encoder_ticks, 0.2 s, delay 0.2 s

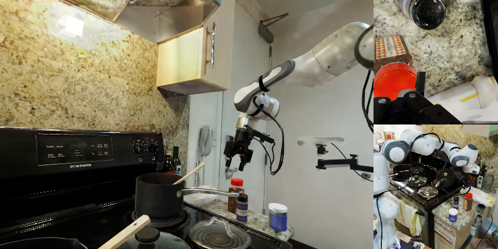R joints -4 10 -34 -108 24 117 -12, 531 -304 211, 20 19 -96, 53 81 27, 76. Camera 343 525 360, 46 -89 3, -89 -46 5
2005,2159,1665,823,2324,3377,1908,76

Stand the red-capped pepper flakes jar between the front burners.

1991,2250,1658,913,2241,3351,1844,85
